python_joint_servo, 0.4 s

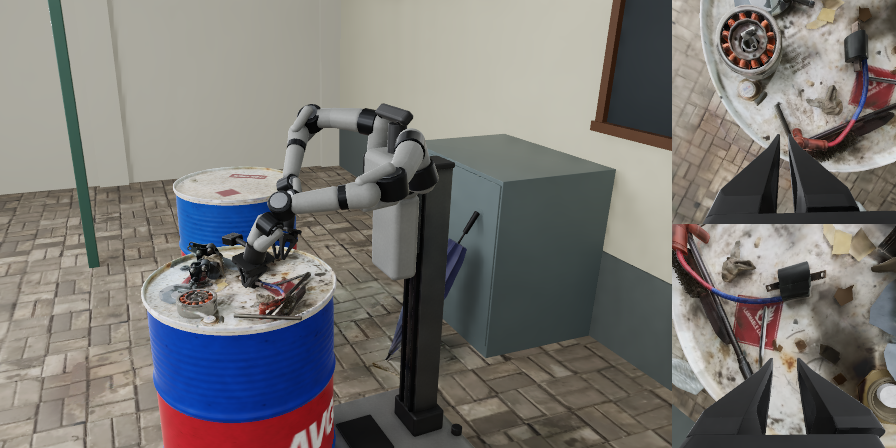R joints -90 46 -106 -111 117 18 19, 404 -69 68, 30 33 -89, 40 -89 -20, 29. L joints -70 45 -63 -83 33 43 -51, 579 181 116, 16 -33 -93, -89 -46 1, 9. Torso joints 640. Base. Camera 934 1630 824, -37 -86 -34, -92 39 0
right.servo_j([-1.572, 0.800, -1.850, -1.930, 2.035, 0.317, 0.325])
right.gripper.move(0.029)
left.servo_j([-1.223, 0.786, -1.104, -1.451, 0.583, 0.758, -0.895])
left.gripper.move(0.009)
torso.move(0.640)
base.move(0.000, 0.000, 0.000)

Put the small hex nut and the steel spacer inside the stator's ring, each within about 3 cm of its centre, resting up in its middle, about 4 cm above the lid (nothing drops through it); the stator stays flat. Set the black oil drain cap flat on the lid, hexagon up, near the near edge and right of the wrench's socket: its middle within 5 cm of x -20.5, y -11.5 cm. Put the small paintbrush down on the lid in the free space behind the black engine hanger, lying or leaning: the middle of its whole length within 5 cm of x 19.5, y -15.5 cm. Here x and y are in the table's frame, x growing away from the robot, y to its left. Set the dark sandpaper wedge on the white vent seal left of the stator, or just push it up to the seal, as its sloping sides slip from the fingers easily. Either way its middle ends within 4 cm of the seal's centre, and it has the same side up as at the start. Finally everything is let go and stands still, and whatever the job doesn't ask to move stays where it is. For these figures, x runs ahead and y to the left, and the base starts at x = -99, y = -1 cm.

right.servo_j([-1.699, 0.558, -2.044, -1.945, 2.223, -0.003, 0.333])
right.gripper.move(0.023)
